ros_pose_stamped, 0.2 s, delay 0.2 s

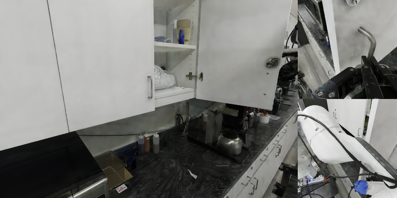R 356 -417 581, 47 73 -49, 84 -54 0, 9. Camera 147 513 685, 77 -59 -23, -61 -79 -2
pose: {position: {x: 0.3561, y: -0.4168, z: 0.5811}, orientation: {x: -0.756, y: -0.414, z: -0.445, w: 0.242}}
gripper: {position: 0.0085}

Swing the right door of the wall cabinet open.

pose: {position: {x: 0.3562, y: -0.4169, z: 0.5811}, orientation: {x: -0.757, y: -0.412, z: -0.444, w: 0.244}}
gripper: {position: 0.0258}
